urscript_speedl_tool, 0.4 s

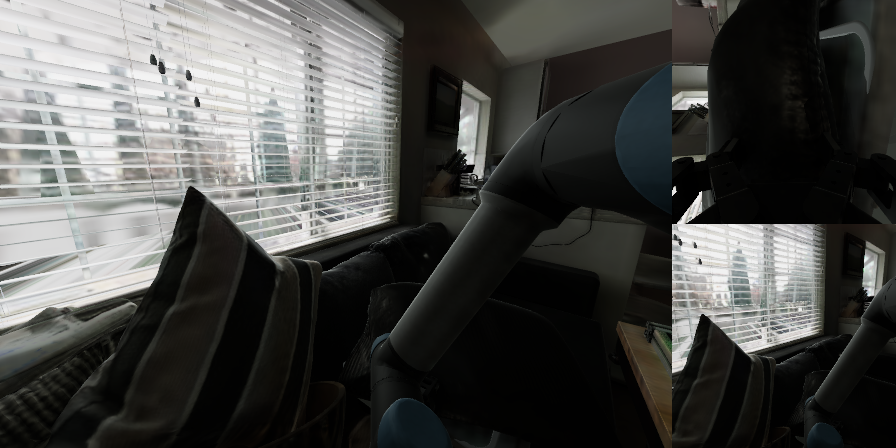R 187 464 402, 61 17 77, -8 98 -16, 64. Camera 826, -1 21 98, 100 3 0

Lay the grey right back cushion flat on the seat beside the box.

speedl(in_tool([0.000, -0.027, -0.175, 0.00, 0.00, 0.00]), a=5)
rq_move(62)
